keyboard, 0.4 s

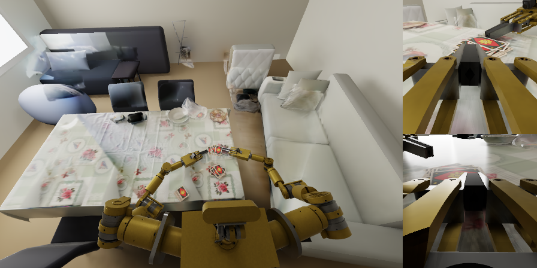R 179 1186 756, -86 24 45, 46 1 89, 0. L 24 1168 721, 81 19 55, 56 2 -83, 0. Camera 1201, -1 79 62, 100 1 0

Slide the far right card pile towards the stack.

L> a2 f8 w29 q3 j2
